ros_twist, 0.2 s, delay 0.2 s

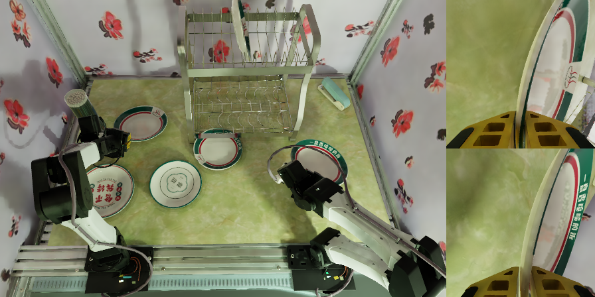R 214 -288 97, 59 -36 -72, 59 -41 69, 7. L 401 329 57, 64 -28 -71, 70 -17 70, 6. Camera -171 0 951, 51 -1 -86, -1 -100 1

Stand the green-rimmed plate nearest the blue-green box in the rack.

right_twist: {linear: {x: -0.030, y: 0.040, z: 0.090}, angular: {x: 0.56, y: -0.08, z: 0.05}}
right_gripper: {position: 0.000}
left_twist: {linear: {x: 0.051, y: 0.006, z: 0.067}, angular: {x: 0.03, y: -0.37, z: -0.02}}
left_gripper: {position: 0.000}
